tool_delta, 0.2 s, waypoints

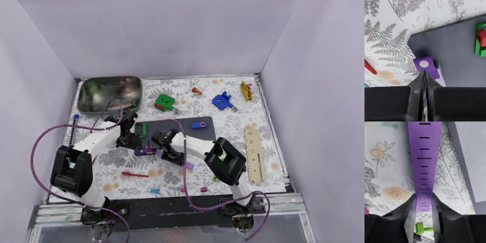R 3 945 292, 3 100 0, 37 -2 93, 24. L -206 912 350, 2 100 1, 20 -1 98, 0. Camera 966, 1 88 48, 100 -1 0

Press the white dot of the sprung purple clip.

R498499500500499500476 L501496501502502500500
